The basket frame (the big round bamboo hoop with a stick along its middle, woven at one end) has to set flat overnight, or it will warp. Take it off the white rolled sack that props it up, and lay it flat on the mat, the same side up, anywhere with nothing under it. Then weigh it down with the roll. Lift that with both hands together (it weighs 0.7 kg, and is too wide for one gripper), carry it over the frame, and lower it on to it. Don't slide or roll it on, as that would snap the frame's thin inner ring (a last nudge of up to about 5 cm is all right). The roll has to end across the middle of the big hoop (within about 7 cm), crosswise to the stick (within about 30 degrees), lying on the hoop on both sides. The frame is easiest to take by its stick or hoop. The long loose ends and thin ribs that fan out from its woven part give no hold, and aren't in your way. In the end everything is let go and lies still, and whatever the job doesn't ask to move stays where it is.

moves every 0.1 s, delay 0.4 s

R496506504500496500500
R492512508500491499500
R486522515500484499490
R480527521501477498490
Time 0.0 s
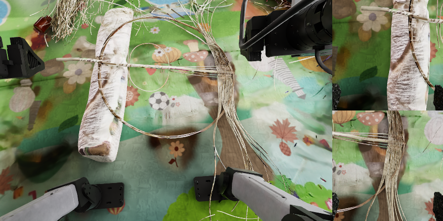C569 R552568311497589546600500508094 L424569301497588547600500507094

R475530527502473499489
R473530530502471499494
R472529530503470500491
R471528530504469500494
R471529528504469500490
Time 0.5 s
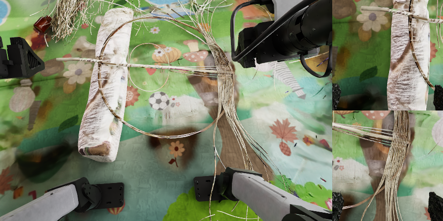C569 R549576313493590542598498520084 L424569301497588547600500507094

R470529528504469500493
R470530527503468501491
R470531526503468501494
R470531525502469501490
R469531524502469501493
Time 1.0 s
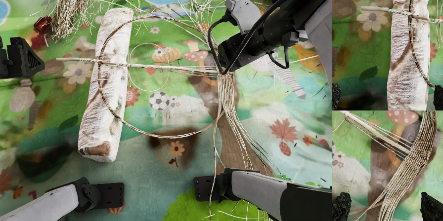C569 R541590323482591536586497551069 L424569301497588547600500507094

R469531523502469501494
R469529524503469502500
R469525525503469502500
R471521525504470503500
R476512519504476503500
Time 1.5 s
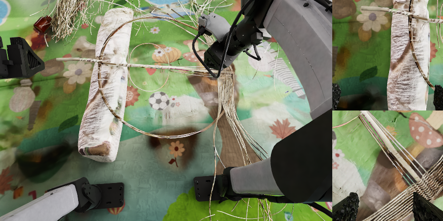C569 R533605332473593526563497577055 L424569301497588547600500507094

R479511513503479503500
R480509510502482503500
R480510510502483504500
R481510508500485504500
R483507506500487504500
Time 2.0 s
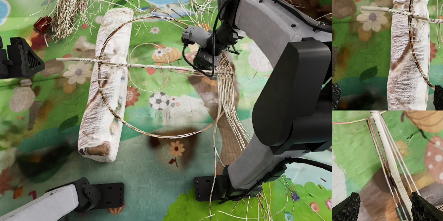C569 R526617339468593516536496593053 L424569301497588547600500507094

R484504505500489504500
R485503502500490504500
R485504502499491504500
R485504502499491504500
R485505503498491504500
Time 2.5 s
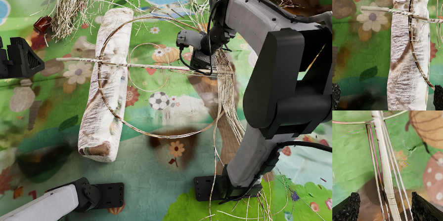C569 R523623343467594512521495598053 L424569301497588547600500507094

R486503501498492504500
R487501500498494504500
R488499497498496504500
R489498496498497504500
R489498496498497504500
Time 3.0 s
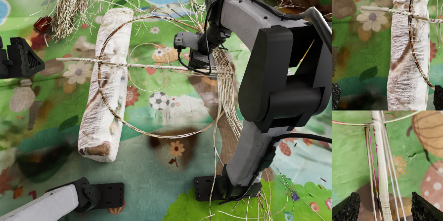C569 R521625345467594511513493599053 L424569301497588547600500507094

R490498497498497504500
R491498497498497504500
R494499496497498503500
R497501495497499502500
R499501495
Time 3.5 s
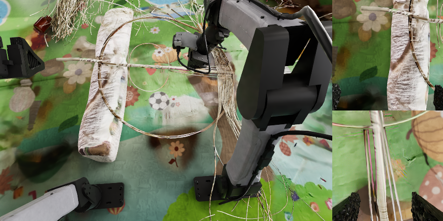C569 R520625346466593510511493599053 L424569301497588547600500507094

R500501496
R501501498
hold
hold
hold
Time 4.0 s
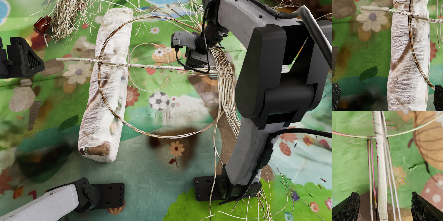C569 R518625345462592508509495599053 L424569301497588547600500507094

hold
R497509500500500500494
R494516500500500500494
R490524500500500500492
R488529500500500500495
R489527502
R492521504
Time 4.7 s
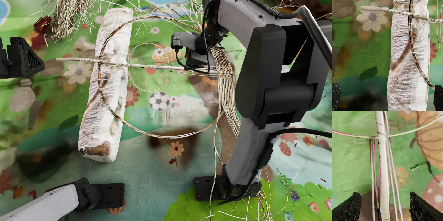C569 R518625345462592507508496600049 L424569301497588547600500507094

R495514505503502500500
R497510505503502500500
R498508504502502500460
R499507503501502500460
R500507501500502500481
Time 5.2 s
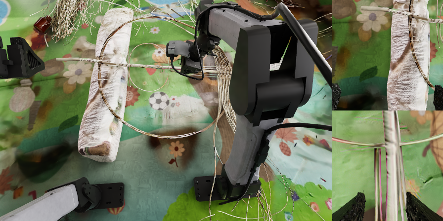C569 R514633343462592505506497600043 L424569301497588547600500507094

R500507501500502499488
R500507501500502499488
R500507501500502499488
R500494500
R500481499499501497490
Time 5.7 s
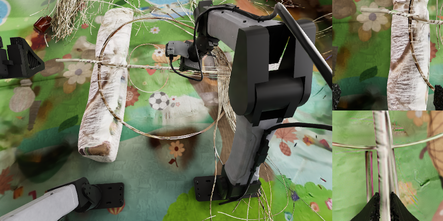C569 R513634344462592507506495600013 L424569301497588547600500507094

R503463491499501495490
R506445484500501493490
R508450487502501493490
R509455492504501495490
R508461499506501496490
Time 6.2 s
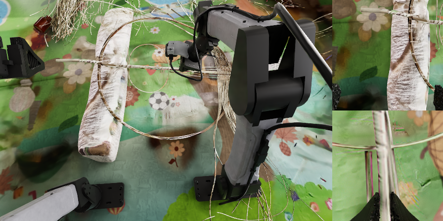C569 R513633344462592506506497600013 L424569301497588547600500507094

R506467502507500497490
R506468503507500497490
R505468504507500498490
R504470504507500498490
R503477503506500499490
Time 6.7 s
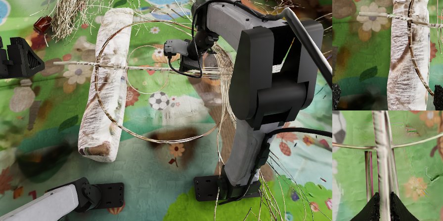C569 R513628340466594501507502600013 L424569301497588547600500507094

R502489501503500499490
hold
R501504500
R500504501
R500504501
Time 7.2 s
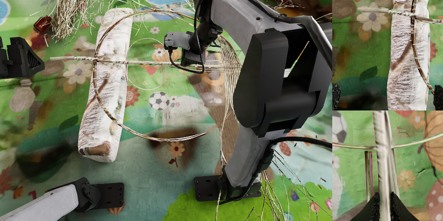C569 R514620341468594507507495600013 L424569301497588547600500507094

R500504501
R500504501
R500504501
R500504501
R499504501
R500504501
R500504501
R500503501
R500503501
R500503501
R500503501
R500503501
R500503500
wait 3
R511500501
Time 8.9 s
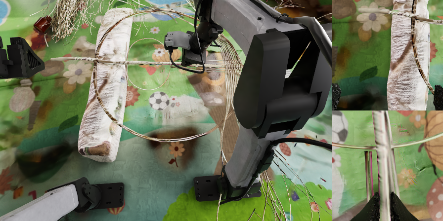C569 R515620340469595506507496600013 L424569301497588547600500507094

R523500501
R536500501
R545501501
R545501498
R542501495498498501490
R540501493497497501490
R538500493497498501490
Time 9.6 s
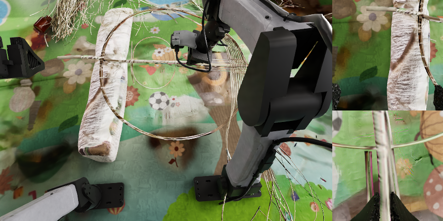C569 R522620342469595508508494599013 L424569301497588547600500507094

R539498494497500501490
R540497495497501500490
R539497495497502499490
R540498494497503499490
R541498493496504498490
